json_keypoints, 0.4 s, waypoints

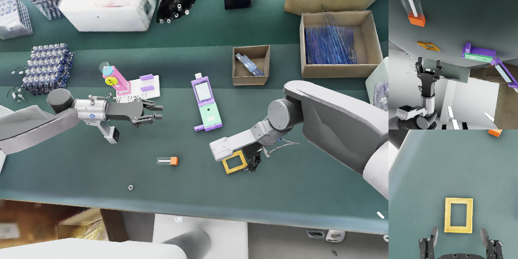R 310 -212 57, -14 35 -92, 93 38 0, 70. L 400 21 179, 5 -97 -24, 97 11 -23, 25. Camera 152 -204 737, 33 19 -92, 6 -98 -18
{"right": {"points": [326.3, -254.4, 168.4, 267.9, -228.9, 57.2, 351.1, -195.2, 57.6]}, "left": {"points": [394.3, 136.9, 208.4, 422.4, 23.0, 174.2, 378.4, 18.1, 184.5]}}

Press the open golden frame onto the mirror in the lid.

{"right": {"points": [326.2, -254.4, 168.2, 267.5, -229.0, 57.1, 351.3, -195.0, 57.4]}, "left": {"points": [399.4, 145.1, 238.5, 422.6, 29.2, 207.7, 376.9, 29.0, 207.8]}}
